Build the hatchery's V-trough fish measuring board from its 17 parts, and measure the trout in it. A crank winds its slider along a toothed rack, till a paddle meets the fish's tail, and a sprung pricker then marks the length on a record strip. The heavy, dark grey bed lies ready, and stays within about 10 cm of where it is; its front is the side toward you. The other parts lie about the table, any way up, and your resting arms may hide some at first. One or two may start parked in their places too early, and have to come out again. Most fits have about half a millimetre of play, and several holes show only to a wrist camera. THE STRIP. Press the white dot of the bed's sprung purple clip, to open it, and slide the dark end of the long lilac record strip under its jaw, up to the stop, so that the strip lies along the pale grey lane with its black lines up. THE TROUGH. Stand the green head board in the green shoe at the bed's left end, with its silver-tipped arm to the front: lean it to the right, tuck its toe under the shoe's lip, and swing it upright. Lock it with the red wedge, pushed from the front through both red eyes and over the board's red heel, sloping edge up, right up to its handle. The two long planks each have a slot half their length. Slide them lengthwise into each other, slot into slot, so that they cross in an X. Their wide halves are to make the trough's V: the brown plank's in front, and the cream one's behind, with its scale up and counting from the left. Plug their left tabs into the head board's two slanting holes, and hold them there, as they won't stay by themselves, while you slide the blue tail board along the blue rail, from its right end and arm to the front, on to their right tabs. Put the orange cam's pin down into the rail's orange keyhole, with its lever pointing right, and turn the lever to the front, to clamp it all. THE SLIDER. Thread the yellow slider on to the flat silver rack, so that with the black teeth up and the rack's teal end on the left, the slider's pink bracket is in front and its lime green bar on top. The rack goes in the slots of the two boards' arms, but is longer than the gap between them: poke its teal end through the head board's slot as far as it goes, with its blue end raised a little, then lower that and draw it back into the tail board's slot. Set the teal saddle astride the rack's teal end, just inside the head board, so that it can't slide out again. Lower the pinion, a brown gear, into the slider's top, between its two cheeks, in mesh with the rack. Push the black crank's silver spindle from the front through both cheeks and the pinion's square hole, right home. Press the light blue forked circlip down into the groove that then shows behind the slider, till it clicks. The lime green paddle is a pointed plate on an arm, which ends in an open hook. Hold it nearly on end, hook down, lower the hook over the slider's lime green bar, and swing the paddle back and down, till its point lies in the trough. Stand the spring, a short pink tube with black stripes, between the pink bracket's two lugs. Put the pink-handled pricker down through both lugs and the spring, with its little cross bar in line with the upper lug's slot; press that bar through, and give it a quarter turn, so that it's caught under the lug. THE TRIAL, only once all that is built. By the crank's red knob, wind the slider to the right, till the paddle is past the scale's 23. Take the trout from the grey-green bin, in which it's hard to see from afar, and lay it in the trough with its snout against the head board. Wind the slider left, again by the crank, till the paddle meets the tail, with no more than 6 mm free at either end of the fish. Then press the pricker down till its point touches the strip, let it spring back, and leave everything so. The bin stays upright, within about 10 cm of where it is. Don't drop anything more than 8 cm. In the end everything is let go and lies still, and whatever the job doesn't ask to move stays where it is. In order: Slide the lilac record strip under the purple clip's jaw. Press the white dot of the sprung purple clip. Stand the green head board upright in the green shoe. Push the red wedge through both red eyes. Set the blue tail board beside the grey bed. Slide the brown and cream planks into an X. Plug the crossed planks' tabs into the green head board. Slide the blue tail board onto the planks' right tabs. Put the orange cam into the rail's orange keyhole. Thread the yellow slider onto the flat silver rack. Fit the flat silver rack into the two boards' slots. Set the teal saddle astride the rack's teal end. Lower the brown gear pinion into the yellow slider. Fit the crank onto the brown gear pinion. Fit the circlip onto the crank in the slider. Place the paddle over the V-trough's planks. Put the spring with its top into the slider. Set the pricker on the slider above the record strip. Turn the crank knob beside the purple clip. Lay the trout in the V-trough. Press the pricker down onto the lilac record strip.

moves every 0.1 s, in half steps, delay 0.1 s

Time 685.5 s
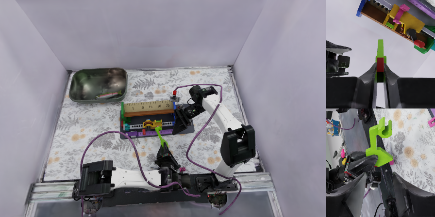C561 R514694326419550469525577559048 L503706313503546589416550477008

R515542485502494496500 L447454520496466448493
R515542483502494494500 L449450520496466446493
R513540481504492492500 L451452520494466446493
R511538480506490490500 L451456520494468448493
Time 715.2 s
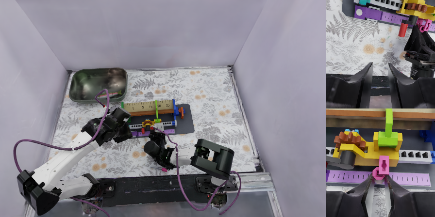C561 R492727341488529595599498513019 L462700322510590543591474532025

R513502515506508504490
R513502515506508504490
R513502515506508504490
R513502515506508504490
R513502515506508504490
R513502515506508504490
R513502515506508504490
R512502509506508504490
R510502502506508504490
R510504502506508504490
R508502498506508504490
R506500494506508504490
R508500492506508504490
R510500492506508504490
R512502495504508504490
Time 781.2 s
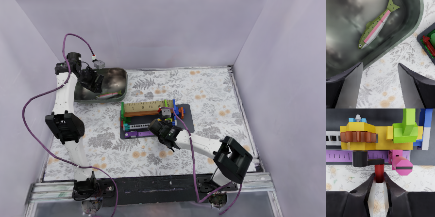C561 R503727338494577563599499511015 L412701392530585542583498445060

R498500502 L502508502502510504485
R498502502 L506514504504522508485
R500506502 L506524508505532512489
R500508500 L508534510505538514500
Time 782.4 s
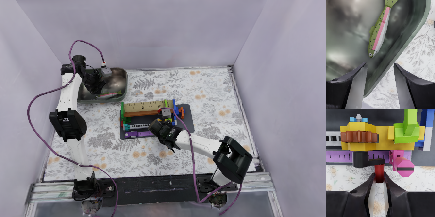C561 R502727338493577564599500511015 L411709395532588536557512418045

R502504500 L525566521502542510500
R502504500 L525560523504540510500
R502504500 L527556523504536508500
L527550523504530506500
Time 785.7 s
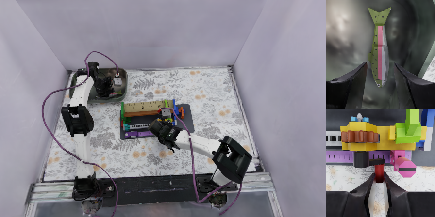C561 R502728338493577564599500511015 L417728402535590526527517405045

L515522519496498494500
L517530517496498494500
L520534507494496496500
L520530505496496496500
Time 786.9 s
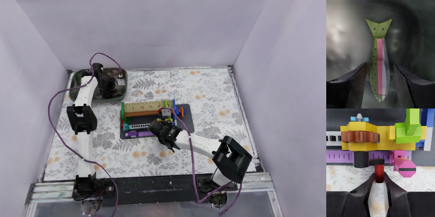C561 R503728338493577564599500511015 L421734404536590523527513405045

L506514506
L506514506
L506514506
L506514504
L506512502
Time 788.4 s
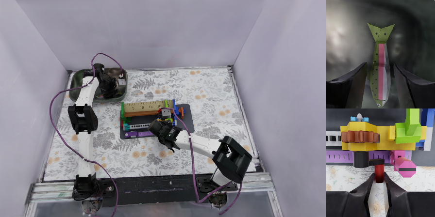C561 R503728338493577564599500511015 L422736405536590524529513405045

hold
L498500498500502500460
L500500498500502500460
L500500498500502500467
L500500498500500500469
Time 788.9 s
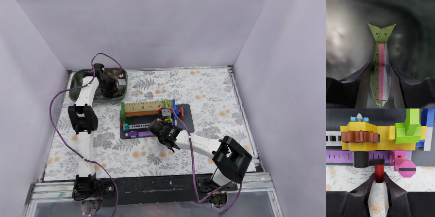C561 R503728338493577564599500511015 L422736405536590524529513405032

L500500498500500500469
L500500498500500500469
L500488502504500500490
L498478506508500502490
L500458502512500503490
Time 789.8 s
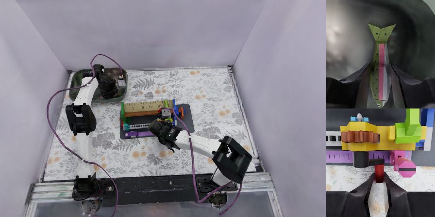C561 R503728338493577564599500511015 L422735403536590524529514405032

L497456514512500503490
L497458514512500503490
L497458514512500503490
L497458514512500503490
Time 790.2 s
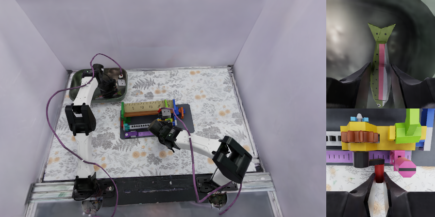C561 R503728338493577564599500511015 L422734403536590525529515405032

L497462512510500502490
L498474510508500502490
L498488508
L498498506
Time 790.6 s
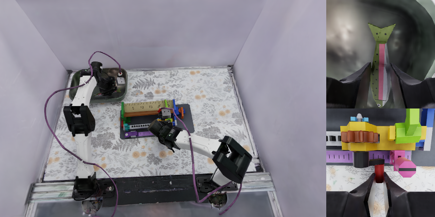C561 R503728338493577564599500511015 L422729404536589529529519406032

L498502504
L498504502
L498510498
L500512496
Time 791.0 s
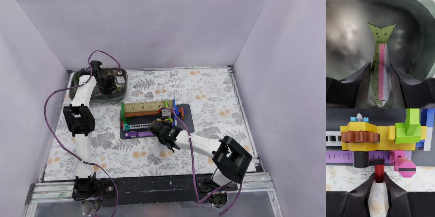C561 R503728338493577564599500511015 L421727405536588531529521407032

L500512496
L500512496
L502512496
L502512496
L502512496
L500484498502494504490
L500456500506488506490
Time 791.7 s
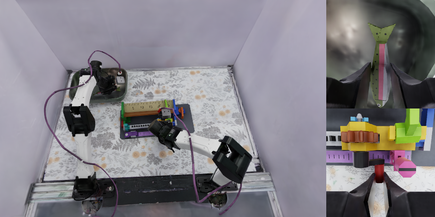C561 R503728338493577564599500511015 L421727405535588531529521407032

L508420498512482509490
L516382495518478507490
L541380484516484505490
L559398475510490500490
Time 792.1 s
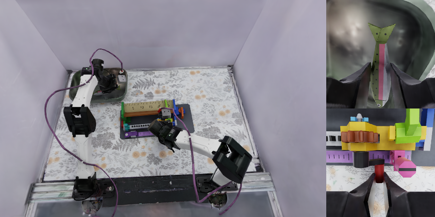C561 R503728338493577564599500511015 L423720405530589535531526409032

L559440469502494498490
L566488461490498500490
L566516457484502501490
L558518461484502503490
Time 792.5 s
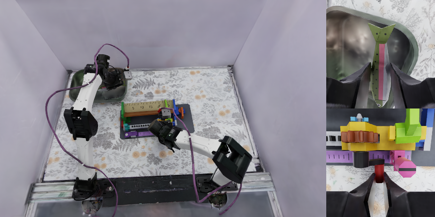C561 R503728338493577564599500511015 L434710402530587539529530409032

L566514459486506505490
L570512457486508507490
L562510461488506507490
L564500459492506508490
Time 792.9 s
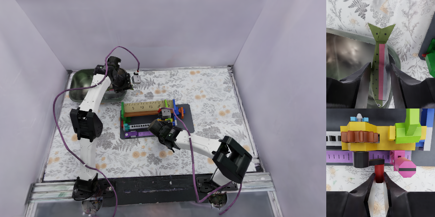C561 R503728338493577564599500511015 L446712398530590532521526406032

L564490461496506508490
L556486465498504508490
L558474459500504508490
L558462457504502506490
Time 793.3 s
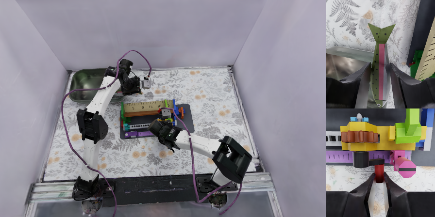C561 R503728338493577564599500511015 L458712393528592528513525404032

L550454458506500504490
L552444454508498500490
L554442452510498496490
L552448454510496494490
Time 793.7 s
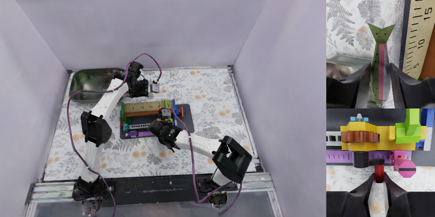C561 R503728338493577564599500511015 L469708387528592528506527404032

L552472448505494488490
L550490450499494482490
L544506450495492480490
L531502471497492482490
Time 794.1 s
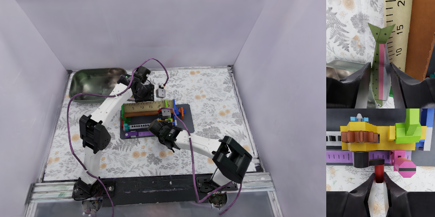C561 R503728338493577564599500511015 L476706377530591527505527404032

L519506481495492482490
L509508486495492484490
L499514484493492486490
L497512484493492488490
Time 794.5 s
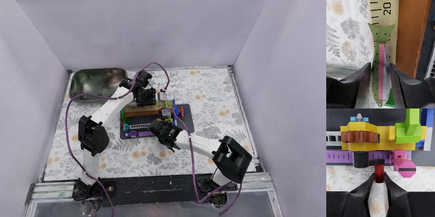C561 R503728338493577564599500511015 L479711373533591524507523403032

L499504488495492488490
L498498492497492488490
L496496494496492490490
L494496494496490490490
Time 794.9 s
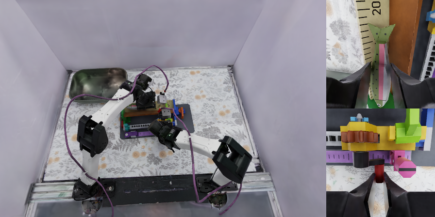C561 R503728338493577564599500511015 L478714371533592521507519402032

L492498494494490490490
L492500494494490490490
L492494496496492490490
L494490500498492490490
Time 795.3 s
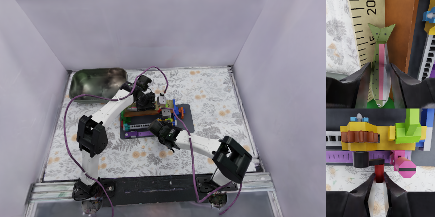C561 R503728338493577564599500511015 L478716369534592519508517402032

L494486502498492490490
L494484504500492490490
L494484504500492492490
L494484502500492492490
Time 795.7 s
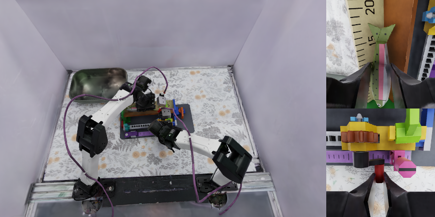C561 R503728338493577564599500511015 L478717369534592519509517402032

L494484502500494492490
L498490500500496494490
hold
L502504498
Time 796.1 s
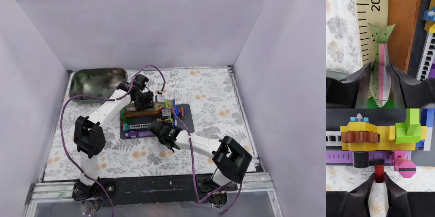C561 R503728338493577564599500511015 L477714370537591521513517402032

L502508498
L502506500
L502506500
L502504500
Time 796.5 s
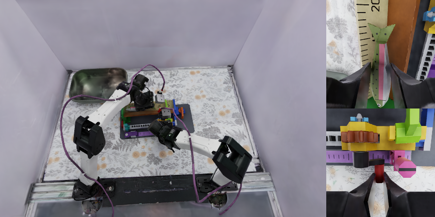C561 R503728338493577564599500511015 L477714369537590521513517402032

L502504500
L502504500
L500504500
L500504500
L500508502
L500514504
L498520504
L494528502500502502490
L494528500
L490526500
L490518502
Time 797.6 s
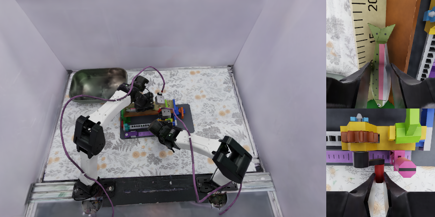C561 R503728338493577564599500511015 L477717369537591520513516402032

L490516502
L486510501
L484502503
L480504501500502502490
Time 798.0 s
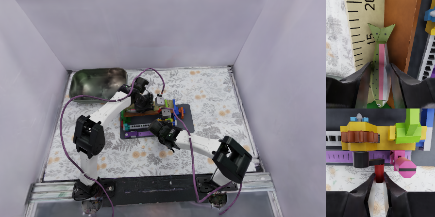C561 R503728338493577564599500511015 L477719369537591520513516402032

L476504501
L476504501
L476504501
L478504501
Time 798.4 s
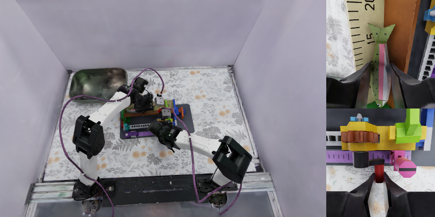C561 R503728338493577564599500511015 L477719369538590520512516402032

L478506501
L478504501
L480506503500498506490
L484506503500498506490
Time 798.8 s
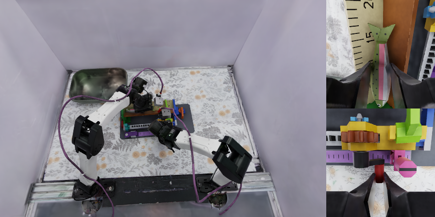C561 R503728338493577564599500511015 L476719369539590519511516402032

L488506501500498506490
L488504501
L490504502
L490504502
L490504502
L490504502
L492504502
L492504502
L492504502
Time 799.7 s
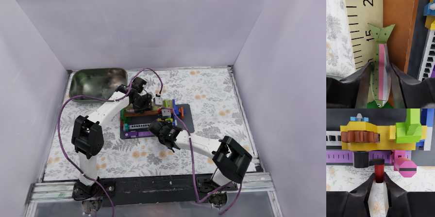C561 R503728338493577564599500511015 L475719368538590519511516402032

L494504502
L494504502
L494504502
L496504502
L496504502
L496502502
L496502502
L496502504
L496502504
L498502504
L498502504
L498502504
L498502504502498500514
L498502504502498500506
L496502502500498502505
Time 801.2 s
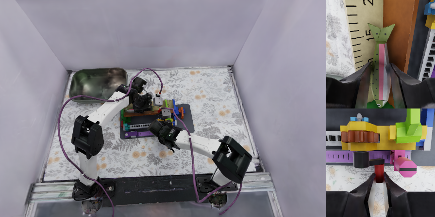C561 R503728338493577564599500511015 L474719369537591520512517402036

L512502493
L512502493
L512502493
L512502495
L510498492
L510494492
L507484488496502498507
L505474486496502498507
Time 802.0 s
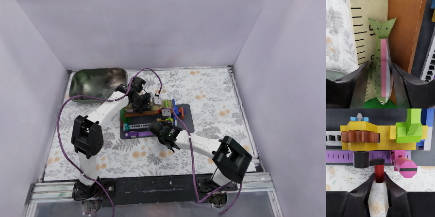C561 R503728338493577564599500511015 L473719370535591521512518402040

L505458488496502496506
L506444492500502494500
L503434488499496484500
L497426486501490476500
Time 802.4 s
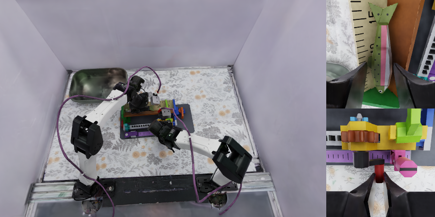C561 R503728338494577564599499511015 L469717369530593519514516402045

L473412479501478468500
L455388474506470462500
L448374460508466458500
L450372454508466456500
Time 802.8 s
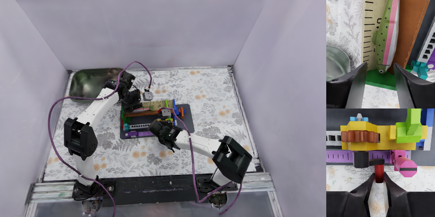C561 R503728338494577564599499511015 L458710368530593523528514405045

L457384444506466456500
L461396438504468456500
L463404430504468458500
L467404426506468456500
